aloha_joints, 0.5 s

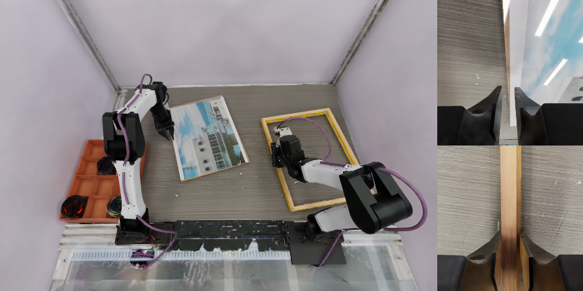R joints 20 83 26 12 8 7, 305 -212 20, 70 11 -70, 17 -99 0, 19. L joints -5 131 107 -66 5 -20, 406 249 40, -1 -9 -100, 27 -96 8, 16. Camera -115 14 859, 50 2 -87, 0 -100 -2
[-0.083, 2.291, 1.873, -1.151, 0.082, -0.344, 0.18, 0.345, 1.448, 0.455, 0.205, 0.137, 0.125, 0.22]

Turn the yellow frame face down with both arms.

[-0.083, 2.291, 1.873, -1.151, 0.082, -0.344, 0.17, 0.341, 1.473, 0.447, 0.240, 0.129, 0.126, 0.39]
